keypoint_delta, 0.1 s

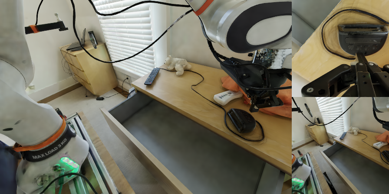R 326 327 286, 13 99 -3, 8 2 100, 0. Camera 420, -8 62 78, 99 13 0

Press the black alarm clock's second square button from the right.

R506500500503501503503500503
